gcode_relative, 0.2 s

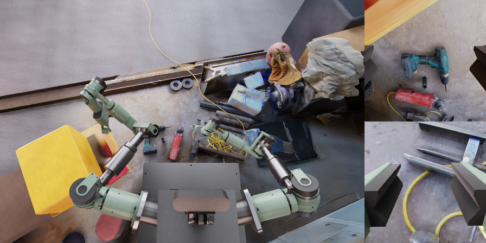R 505 -79 95, 44 4 -90, -9 -99 -8, 43. L 405 465 409, 0 3 -100, 100 2 0, 75. Camera 2 56 1491, 36 0 -93, 1 -100 1

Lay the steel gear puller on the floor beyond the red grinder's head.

T1 G91 G1 X5.4 Y-22.8 Z-4.3 A-1.1 B0.0 C-9.3 S43.9
